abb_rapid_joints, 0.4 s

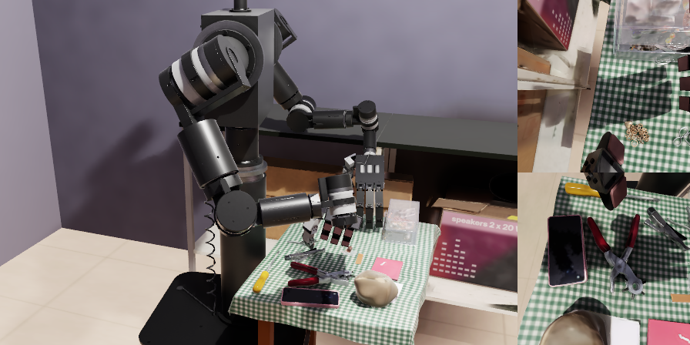R joints 122 -69 -118 -74 -84 -77 115, 341 -228 118, -84 41 -37, 54 47 -70, 117, tips -36 85 168, 63 209 226, 58 237 201, 56 254 168. L joints 53 83 102 61 112 86 83, 451 258 87, -75 -22 -63, -65 41 63, 117, tips -32 -93 163, 49 -217 212, 47 -242 185, 41 -259 153. Torso joints 11. Base. Camera 455 -1821 945, -18 92 -34, 98 19 0
T_ROB_R: MoveAbsJ [121.8,-69.1,-118.4,-74.3,-83.5,-76.8,115.2], vmax, fine, tool0;
T_ROB_R: g_MoveTo 116.9;
T_ROB_R: Set_thumb [-35.9,84.5,167.8];
T_ROB_R: Set_index [63.1,209.0,226.0];
T_ROB_R: Set_middle [58.4,236.5,201.3];
T_ROB_R: Set_ring [56.1,254.3,168.2];
T_ROB_L: MoveAbsJ [53.3,82.5,101.7,61.2,111.9,85.9,82.9], vmax, fine, tool0;
T_ROB_L: g_MoveTo 116.8;
T_ROB_L: Set_thumb [-32.3,-92.6,162.6];
T_ROB_L: Set_index [49.4,-217.1,211.5];
T_ROB_L: Set_middle [47.4,-242.2,184.8];
T_ROB_L: Set_ring [41.3,-259.4,152.6];
Set_torso [10.8];
Set_base [0.0,0.0,0.0];

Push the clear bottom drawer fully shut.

T_ROB_R: g_MoveTo 116.7;
T_ROB_R: Set_thumb [-35.3,85.3,167.0];
T_ROB_R: Set_index [62.7,209.0,226.1];
T_ROB_R: Set_middle [58.3,236.6,201.4];
T_ROB_R: Set_ring [55.6,254.1,168.1];
T_ROB_L: MoveAbsJ [52.0,82.7,102.0,59.1,111.8,85.6,83.5], vmax, fine, tool0;
T_ROB_L: g_MoveTo 116.5;
T_ROB_L: Set_thumb [-32.2,-92.8,162.4];
T_ROB_L: Set_index [49.2,-217.3,211.7];
T_ROB_L: Set_middle [47.0,-242.0,184.8];
T_ROB_L: Set_ring [40.9,-259.2,152.6];
